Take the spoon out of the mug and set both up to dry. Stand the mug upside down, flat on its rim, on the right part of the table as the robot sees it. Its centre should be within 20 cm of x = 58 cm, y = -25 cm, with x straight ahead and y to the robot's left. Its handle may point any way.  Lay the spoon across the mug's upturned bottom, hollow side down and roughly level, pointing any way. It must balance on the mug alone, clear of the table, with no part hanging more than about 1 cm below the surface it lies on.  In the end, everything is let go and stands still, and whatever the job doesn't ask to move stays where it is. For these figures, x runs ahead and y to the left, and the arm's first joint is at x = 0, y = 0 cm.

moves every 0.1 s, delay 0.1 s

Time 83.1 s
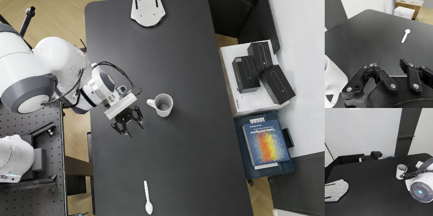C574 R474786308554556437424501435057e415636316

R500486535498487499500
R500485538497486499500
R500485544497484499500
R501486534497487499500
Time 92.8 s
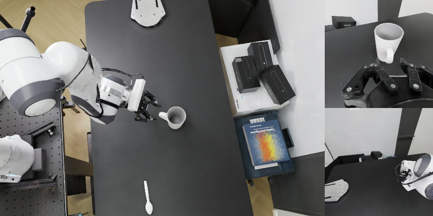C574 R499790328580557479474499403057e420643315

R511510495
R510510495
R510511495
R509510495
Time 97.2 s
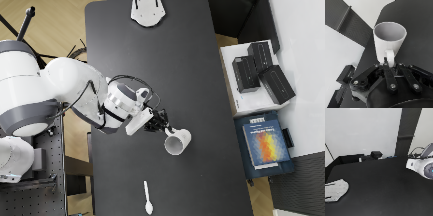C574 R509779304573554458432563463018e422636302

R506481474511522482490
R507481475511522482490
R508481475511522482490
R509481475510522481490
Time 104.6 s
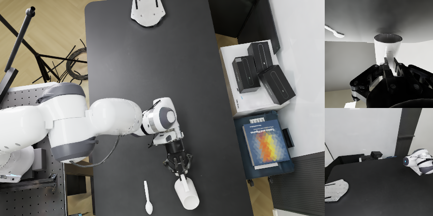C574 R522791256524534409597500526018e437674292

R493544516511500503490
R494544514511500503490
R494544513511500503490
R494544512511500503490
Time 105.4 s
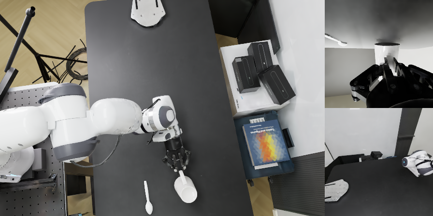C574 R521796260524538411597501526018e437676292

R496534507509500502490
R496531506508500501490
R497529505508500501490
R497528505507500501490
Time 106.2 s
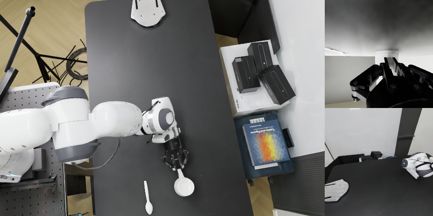C574 R520804261523545414597500526018e437679291

R499502501
R499502501
R499502501
R499501501500500500535
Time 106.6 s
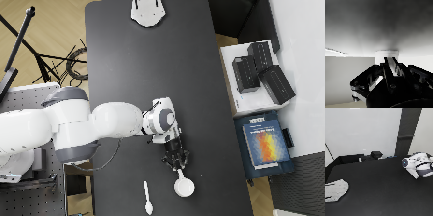C574 R520804261522545414597500525018e438680291

R499500500500500500535
R499500500500499500535
R500495499499499500525
R502491501498499499515
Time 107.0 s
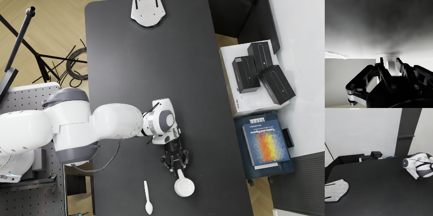C574 R519807261522547415597501525050e438680290

R503489502498499499506
R503489502
R503489502
R502489502
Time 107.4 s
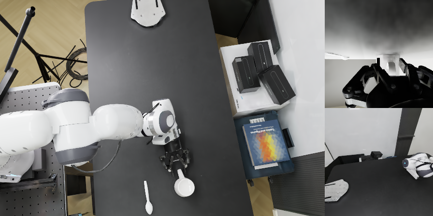C574 R520807261522548415597500525053e438680290

R502489501
R501490501
R500491500
R498493499
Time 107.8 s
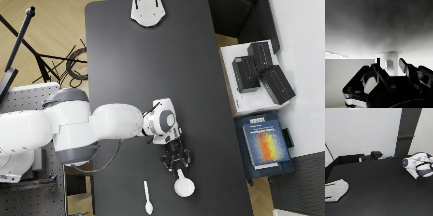C574 R521805261522547415597500525053e438680291

R497495499
R497497498
R498498498
R499499498
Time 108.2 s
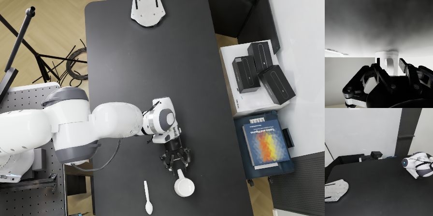C574 R520804261522546414597500525053e438679291

hold
hold
hold
hold
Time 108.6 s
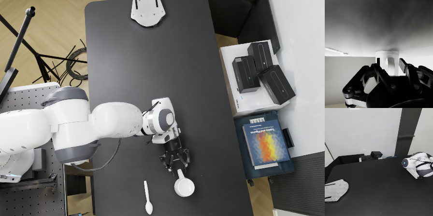C574 R520804261523545414597501526053e438678291

R498490509502500500500
R496479518
R494465525507500501500
R491455529512501503500
R488447526519502505500
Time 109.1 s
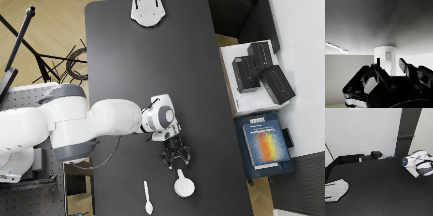C574 R520797266524547415596500527053e437670291

R486443522525502508500
R486442516529501510500
R485442513530501511500
R486459508523500508500
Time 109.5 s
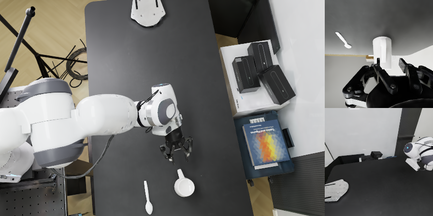C574 R520780272520566427597499526053e433652285

R488477506515500506500
R489495507509500504500
R491506510506500504500
R495509511505500503500
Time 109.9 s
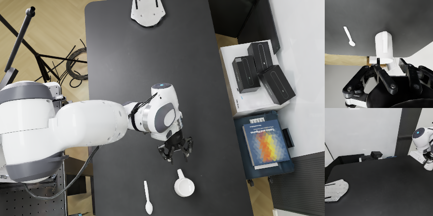C574 R516773272518573434597500526053e429640279

R499507509505500502500
R502504506504500501500
R503503503503501501500
R503501500
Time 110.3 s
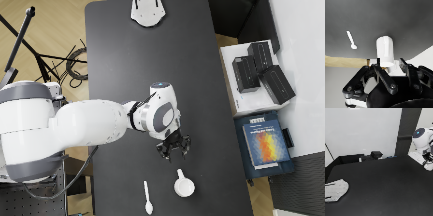C574 R516774274517575436597500526053e429640279

R504501499
R505500500
R504501500
R503501501
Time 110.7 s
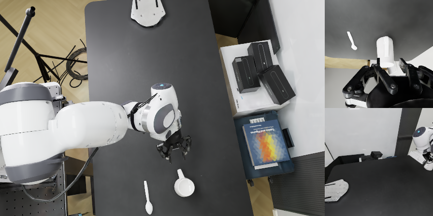C574 R516774273517576437597500525053e429640278

R501502501
R501503501
R500502500
R498503499500500501500e501501501
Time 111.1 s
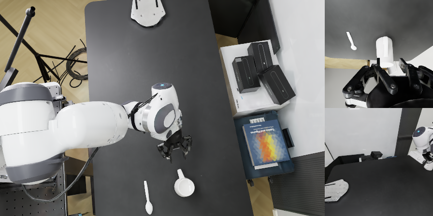C574 R517774274516576437597500525053e429641278

R492507498502500504500e500500499
R484513496505500508500e500499496
R475521492508500511500e499498493
R466527488512501515500e499497490
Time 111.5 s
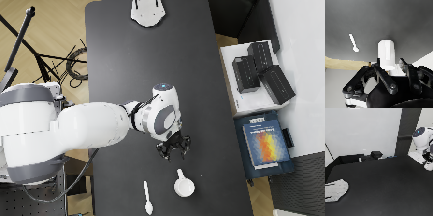C574 R512779274509581441597507525053e430642277

R458531486515501517500e498496486
R453532485518501517500e497494484
R452530485521501516500e495492482
R453528485523502514500e494491482
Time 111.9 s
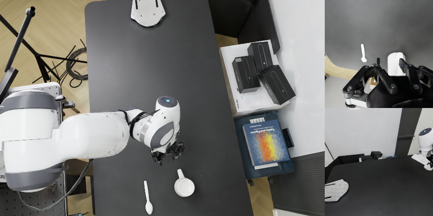C574 R502788271495590456595518525053e430642273

R456523483523503511500e493490481
R461518480523504507500e492489481
R466514475522504503500e491488481
R470509469519505499500e490487482
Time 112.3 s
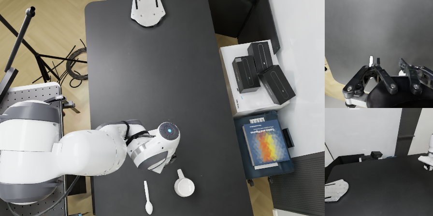C574 R492798266485598484595519526053e429642267

R474504463516506495500e490486483
R476500458512507493500e489485484
R477496454509507492500e488484486
R477493453506506492500e488484488
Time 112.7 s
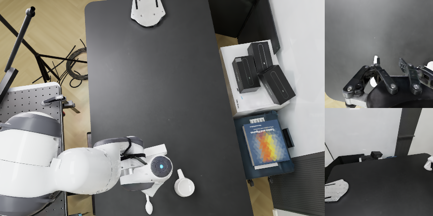C574 R489801255491600498597509522053e428642262

R477490455503506493500e488483490
R477489460500505494500e489484493
R479488469499504495500e490484495
R481488480499503497500e491485499
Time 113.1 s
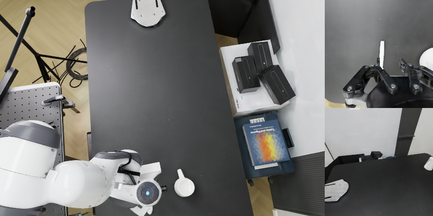C574 R486802241499600501599501517053e427642258

R484489491e492486501
R487489497
R488489501
R488490501
